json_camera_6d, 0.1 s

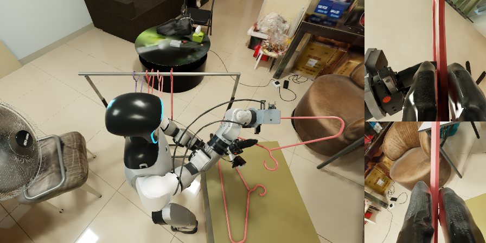R 337 -12 634, 93 2 37, -1 100 -3, 6. L 282 78 685, 71 -35 -62, 64 -5 76, 10. Camera 1584, 0 -58 -81
{"right": {"position": [0.337, -0.012, 0.634], "rotation": [0.368, -0.023, -0.930, -0.011, 1.000, -0.029], "gripper": 0.006}, "left": {"position": [0.282, 0.078, 0.685], "rotation": [0.292, 0.937, -0.189, 0.643, -0.046, 0.765], "gripper": 0.010}}

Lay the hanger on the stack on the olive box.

{"right": {"position": [0.337, -0.012, 0.634], "rotation": [0.363, -0.020, -0.932, -0.012, 1.000, -0.026], "gripper": 0.000}, "left": {"position": [0.282, 0.079, 0.686], "rotation": [0.290, 0.939, -0.187, 0.638, -0.044, 0.769], "gripper": 0.022}}
